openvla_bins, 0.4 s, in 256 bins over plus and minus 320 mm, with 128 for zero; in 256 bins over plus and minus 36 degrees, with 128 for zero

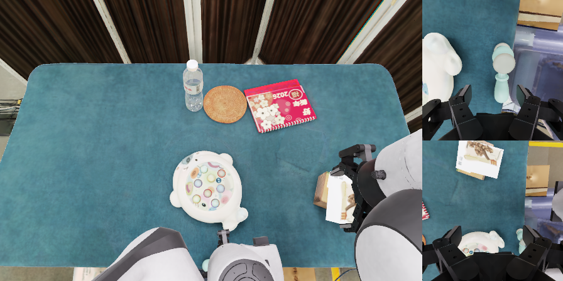R 234 105 412, -1 39 92, -2 92 -39, 85. L 35 292 562, -2 37 93, 14 92 -36, 64. Camera 727, 1 -37 -93

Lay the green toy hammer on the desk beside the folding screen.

128 128 128 128 128 128 255 127 133 127 127 127 128 193
